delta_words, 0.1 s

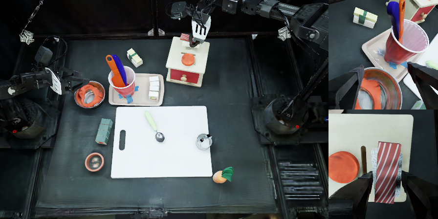R 109 693 595, -24 97 5, 18 0 98, 36. L -294 702 436, 75 45 48, 65 -38 -66, 60. Camera 843, 0 91 40, 100 0 0

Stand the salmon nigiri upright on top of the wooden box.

R right 2 down 11 away 4 cw 1 close 36 L right 0 tipaway 0
